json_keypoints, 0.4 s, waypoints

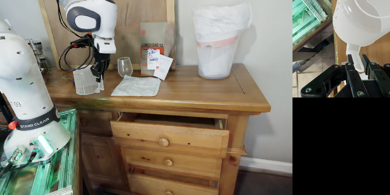R 233 210 83, -24 27 -93, 62 78 7, 21. Camera 220 -605 356, 24 86 -46, 94 -32 -11
{"arm": {"points": [262.2, 177.8, 194.9, 220.6, 194.3, 81.7, 246.1, 226.5, 84.5]}}

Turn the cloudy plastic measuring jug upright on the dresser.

{"arm": {"points": [255.3, 170.7, 187.8, 224.5, 197.8, 74.6, 238.0, 212.5, 76.2]}}
